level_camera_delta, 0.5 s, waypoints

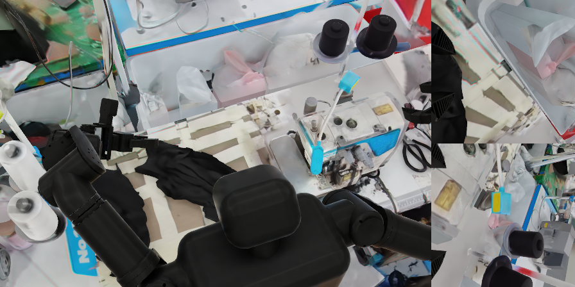R 518 1028 744, -62 57 54, 65 0 76, 94. L -205 1270 755, 66 65 38, 74 -49 -46, 50. Camera 1327, 0 86 51, 100 0 0

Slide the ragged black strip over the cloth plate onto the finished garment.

L503524499500500500499
